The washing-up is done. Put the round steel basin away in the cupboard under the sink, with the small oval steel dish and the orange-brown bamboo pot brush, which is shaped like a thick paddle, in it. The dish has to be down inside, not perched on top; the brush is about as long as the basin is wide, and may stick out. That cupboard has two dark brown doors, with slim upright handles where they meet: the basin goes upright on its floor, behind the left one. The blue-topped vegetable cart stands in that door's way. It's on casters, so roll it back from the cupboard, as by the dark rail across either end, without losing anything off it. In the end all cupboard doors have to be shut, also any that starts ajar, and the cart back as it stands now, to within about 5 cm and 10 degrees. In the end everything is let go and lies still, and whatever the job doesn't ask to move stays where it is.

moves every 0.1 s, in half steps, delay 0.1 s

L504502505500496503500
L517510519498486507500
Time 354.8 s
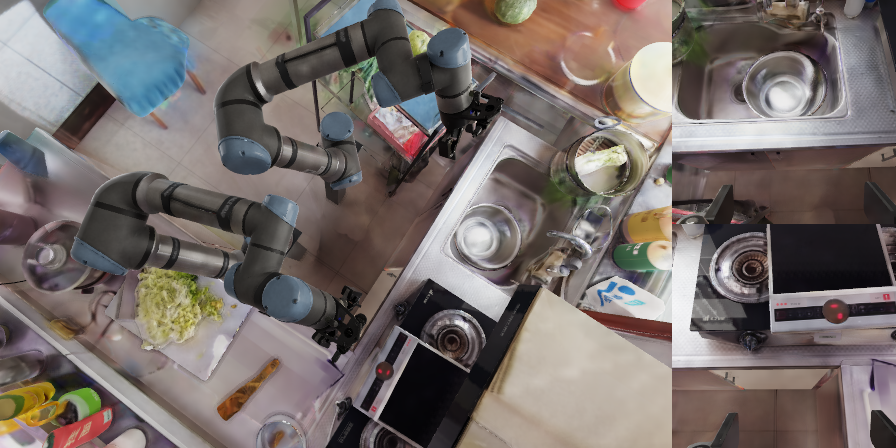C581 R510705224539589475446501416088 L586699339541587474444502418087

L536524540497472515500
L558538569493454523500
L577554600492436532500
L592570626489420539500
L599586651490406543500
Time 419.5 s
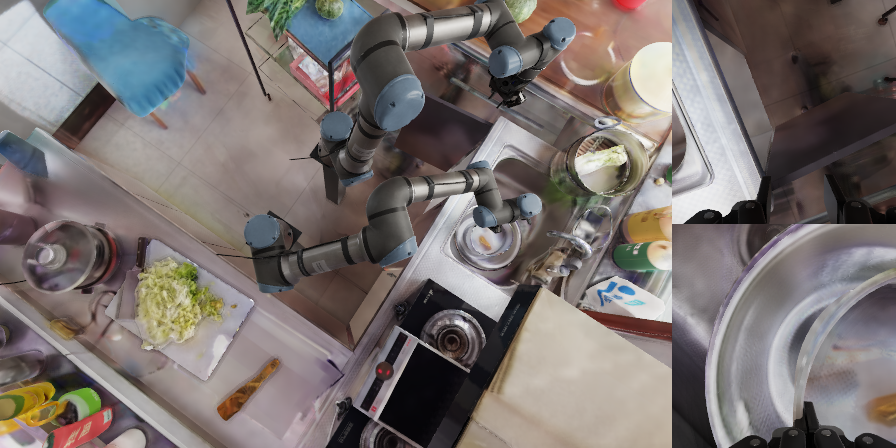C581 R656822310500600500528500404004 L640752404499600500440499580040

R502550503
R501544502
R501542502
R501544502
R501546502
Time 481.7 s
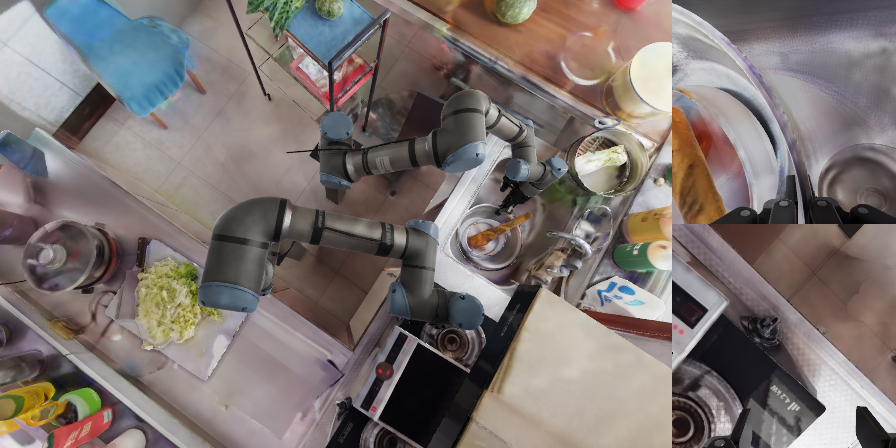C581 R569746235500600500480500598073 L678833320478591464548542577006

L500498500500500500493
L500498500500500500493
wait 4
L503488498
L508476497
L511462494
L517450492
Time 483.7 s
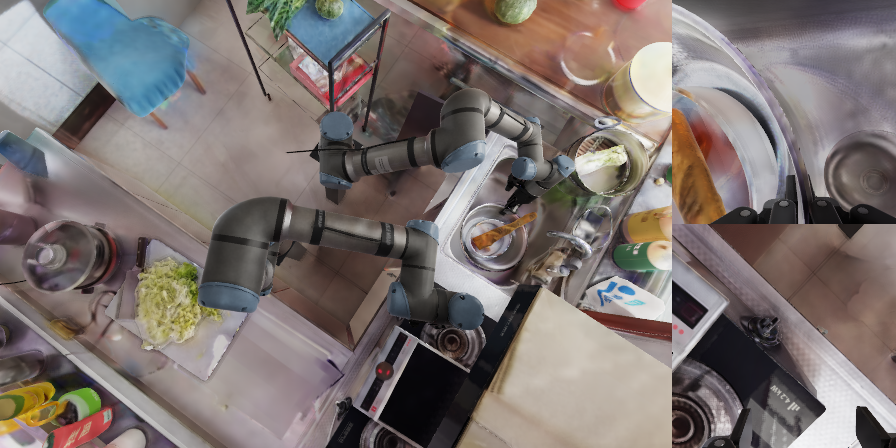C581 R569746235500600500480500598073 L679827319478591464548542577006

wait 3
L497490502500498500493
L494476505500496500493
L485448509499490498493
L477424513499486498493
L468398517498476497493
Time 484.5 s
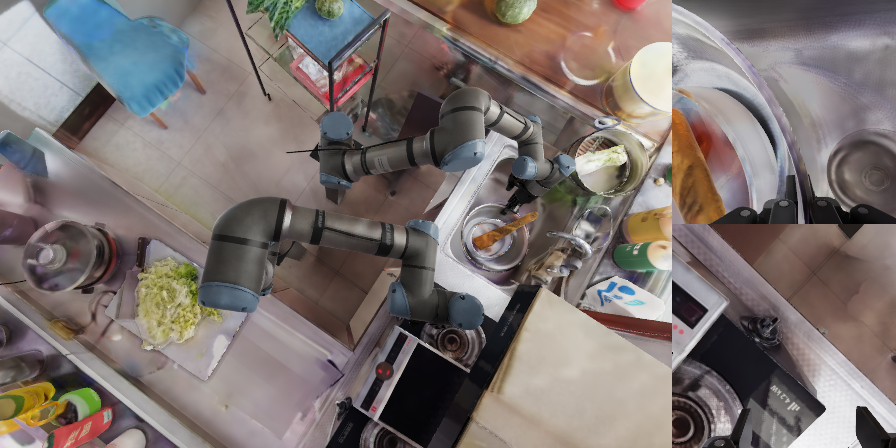C581 R569746235500600500480500598073 L679824319479591464546542578006

L460378521498470497493
L450360524499462498493
L445346527499458498493
L437342533500458500493
L432340540500460500493
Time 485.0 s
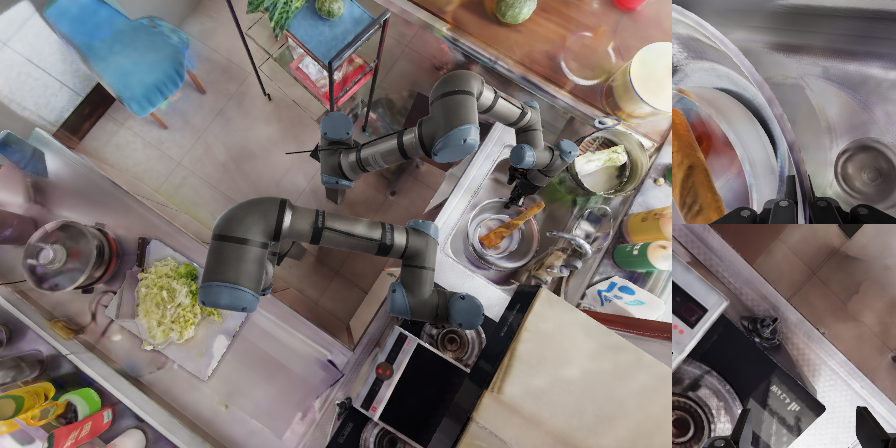C581 R569746235500600500480500598073 L673805322486591460534542584006

L420356554500468500493
L410372567500474500493
L418408564500482500493
L429438555500488500493
L441462545500494500493
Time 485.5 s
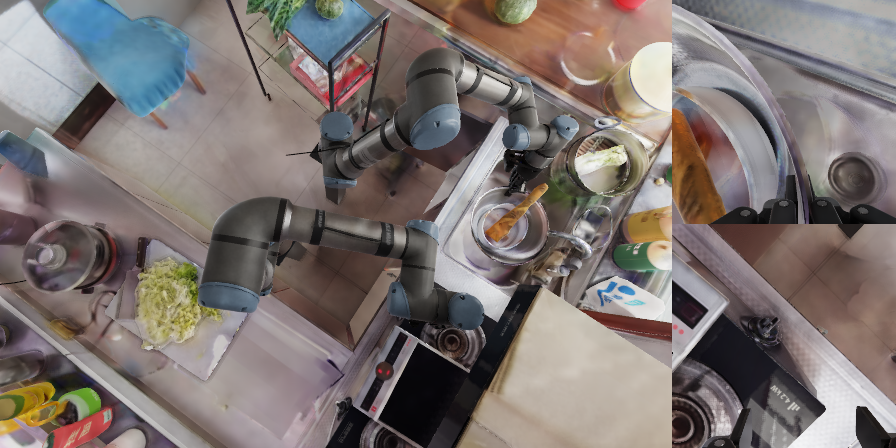C581 R569746235500600500480500598073 L661783331494591459520542589006

L451476538
L457484536
L459486535
L459488535500498503493
L463490531
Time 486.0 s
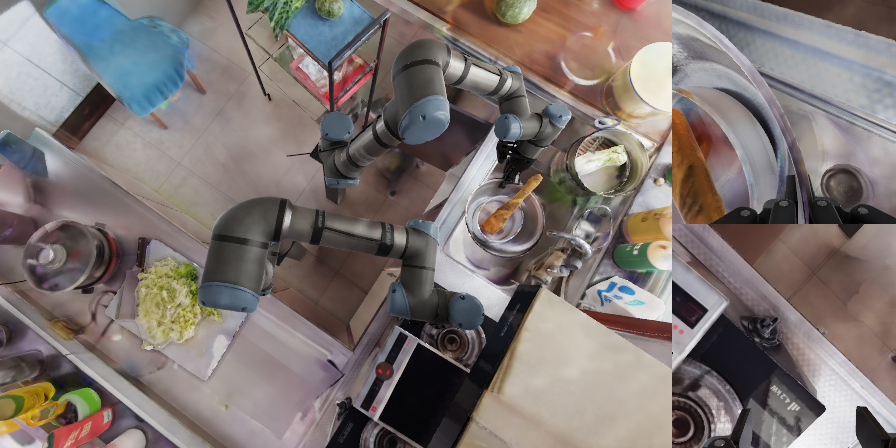C581 R569746235500600500480500598073 L654779336494591459519542589006

L463492531
L465492530
L463492531
L462492532
L462492532
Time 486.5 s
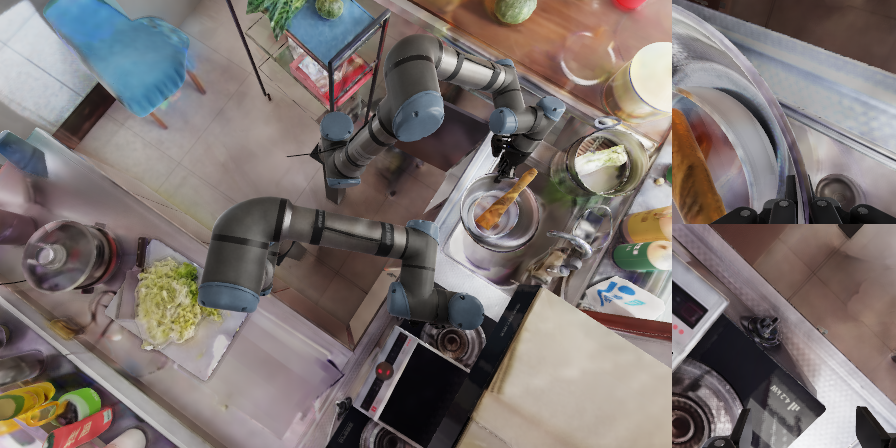C581 R569746235500600500480500598073 L649778340494591458518542589006

L460492533
L460492533
L463492531
L463492531
L463492531
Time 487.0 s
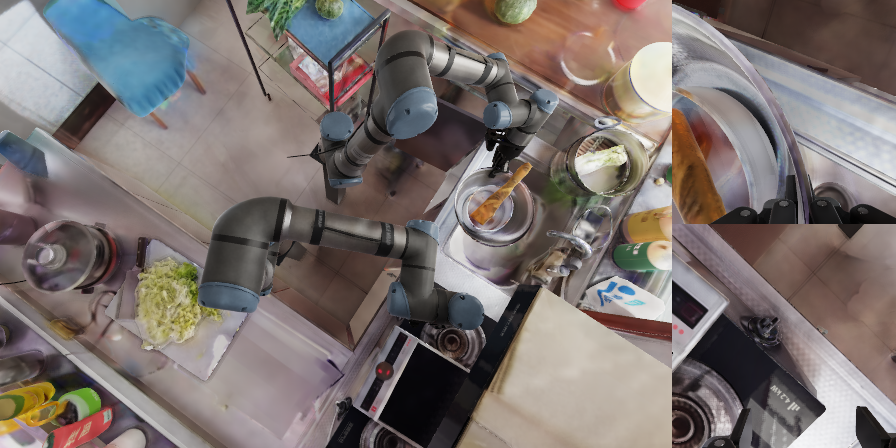C581 R569746235500600500480500598073 L643776345494591458518542589006

L462492532500498500493
L460492533
L460492533
L460492533
L460492533
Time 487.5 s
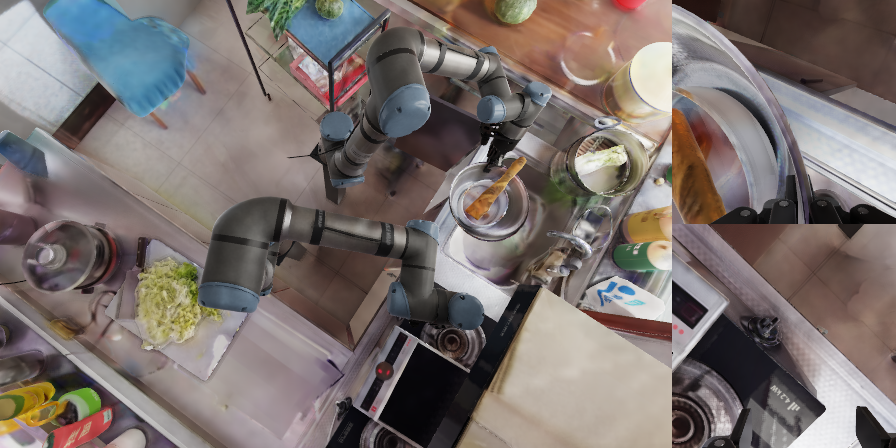C581 R569746235500600500480500598073 L638774349495591458517542589006

L463494531
L462494529
L462494529
L460492531
L462492532
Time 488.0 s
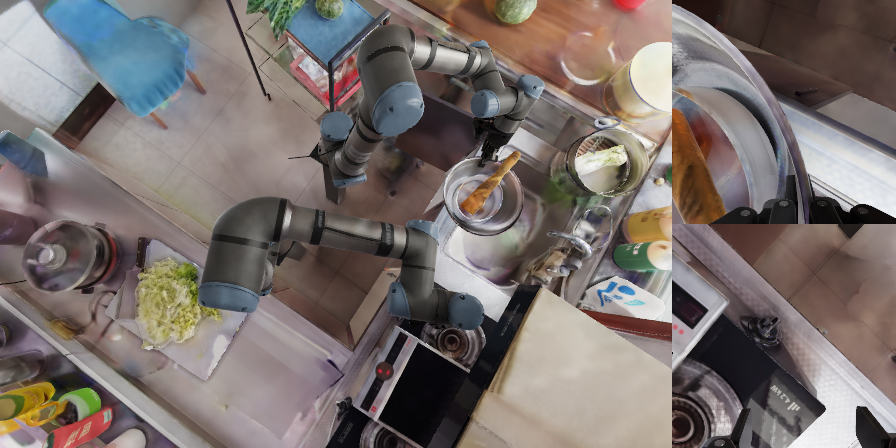C581 R569746235500600500480500598073 L633773353495591458517542589006

L460492533
L460492533
L460492533
L463492531501498502493
L462492529
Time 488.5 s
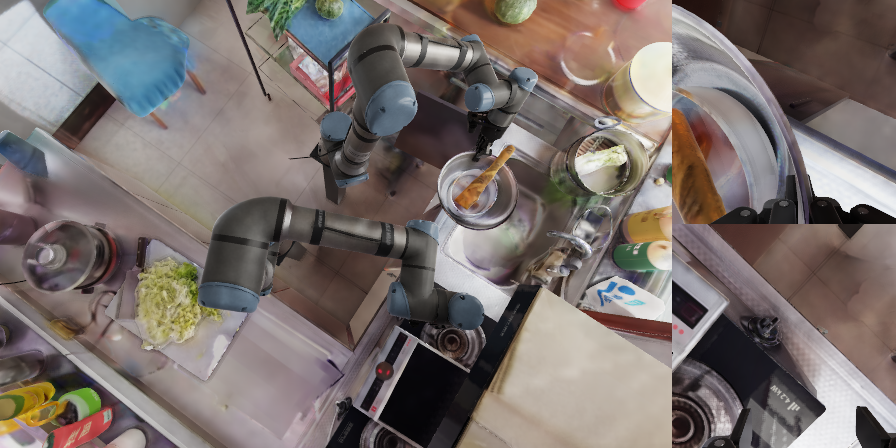C581 R569746235500600500480500598073 L627771359495591458517542589006

L462492529
L460492531
L460492531
L462492532
L462492532
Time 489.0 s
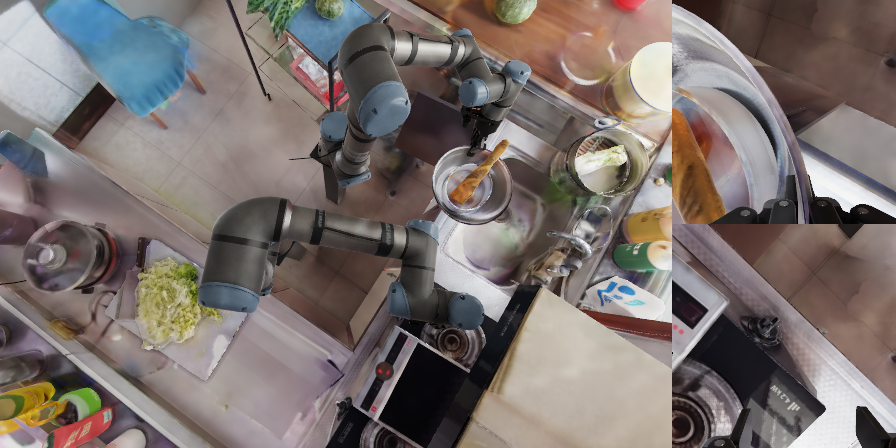C581 R569746235500600500480500598073 L622770362495591459516541590006

L460492533
L462494529
L462494529
L462494529
L460492531498498501493
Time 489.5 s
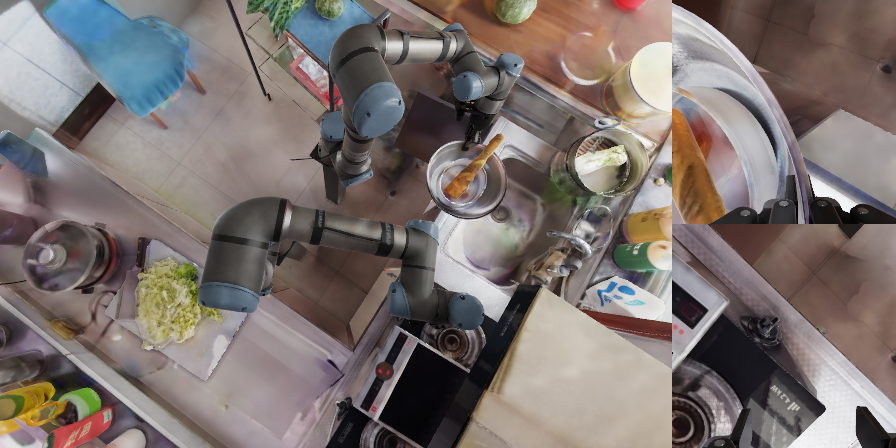C581 R569746235500600500480500598073 L617768367495591459516541590006

L460492531
L459492532
L460492533
L460492533
L462492529
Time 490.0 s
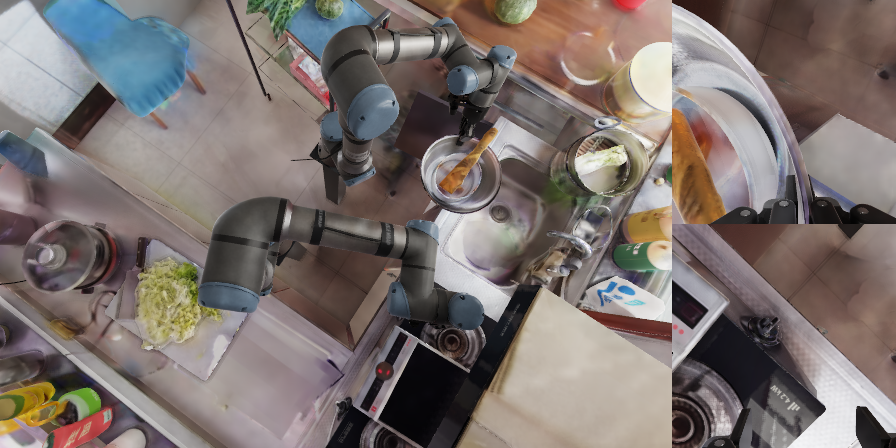C581 R569746235500600500480500598073 L612766372495591458515542589006

L462492529
L462492529
L462492529
L460492531
L460492531
